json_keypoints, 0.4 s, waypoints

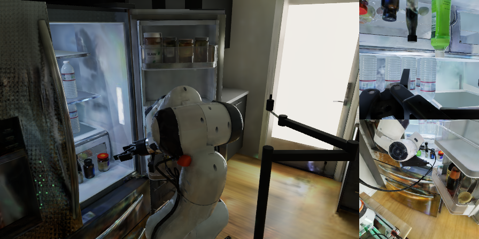R 512 -104 246, 84 41 -36, -45 89 -3, 78. Camera -406 456 789, 65 -68 -34, -72 -69 0
{"arm": {"points": [411.4, -153.1, 289.4, 533.9, -148.0, 247.2, 490.0, -60.3, 244.6]}}

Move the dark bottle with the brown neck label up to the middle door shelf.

{"arm": {"points": [286.3, -236.3, 310.0, 397.7, -273.3, 255.0, 386.8, -175.8, 255.0]}}
